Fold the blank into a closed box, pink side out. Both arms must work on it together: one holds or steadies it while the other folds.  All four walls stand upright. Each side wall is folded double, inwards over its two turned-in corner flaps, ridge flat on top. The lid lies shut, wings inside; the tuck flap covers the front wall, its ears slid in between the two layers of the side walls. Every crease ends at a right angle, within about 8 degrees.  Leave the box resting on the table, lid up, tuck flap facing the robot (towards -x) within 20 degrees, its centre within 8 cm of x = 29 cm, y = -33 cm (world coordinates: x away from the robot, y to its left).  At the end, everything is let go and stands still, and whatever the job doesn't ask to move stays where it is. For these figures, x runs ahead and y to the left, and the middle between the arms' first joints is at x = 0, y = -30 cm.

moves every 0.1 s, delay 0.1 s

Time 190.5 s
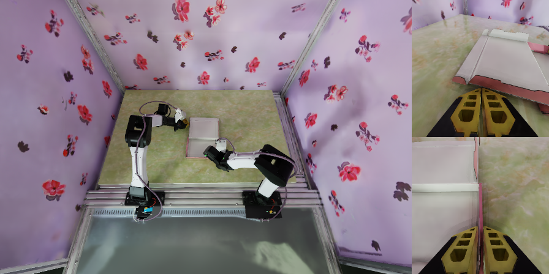C560 R523737361502571570600499498006 L477737409589543516522490403000

R498500500 L505503495
R498500501 L504501496
R498500501 L503499497
R497499501 L502498498
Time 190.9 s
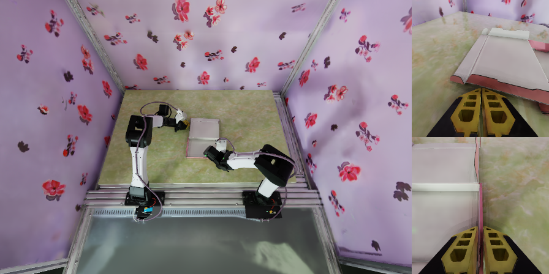C560 R523737361502572570600498498006 L478738408588544515522490403000

R497499501 L502499498
R497499501 L502499498
R497499501 L502499498
R497499501 L501499498
R497499501 L501499498
R497499501
R497499501
R497499500
R497499500
hold
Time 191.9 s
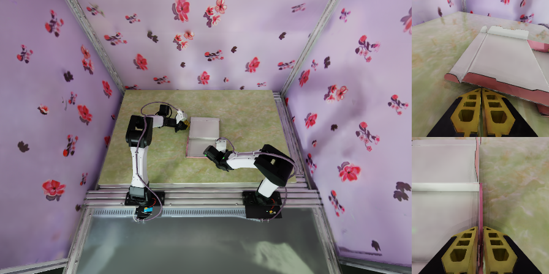C560 R523737361502571570600499498007 L479738408589544514521490403000

L496499502
L496499503
L496500503
L496500503
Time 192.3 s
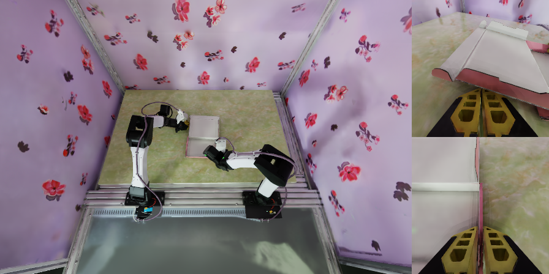C560 R523737361502572570600499499007 L480738407589544514520490403000

L496500502
L496500502
R502501499 L497500502
R502501499 L498500502
R502501499 L499501502
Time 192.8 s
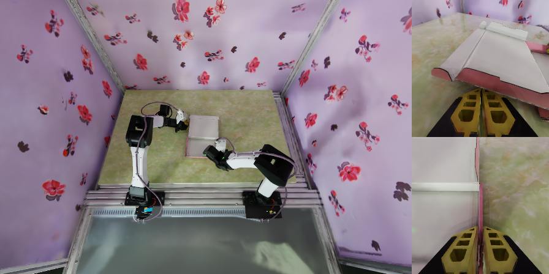C560 R522737361501572570600500499007 L479738407589543514520489403000

R502501499 L499500502
R502501499 L502499502500500500500
R502501499 L506497502500501498500
R502501499 L509496503
R502501499 L511494504500501496500
R502501499 L512487505498499492500
R502501499 L513479505497497488500
R502501499 L513471504493494486500
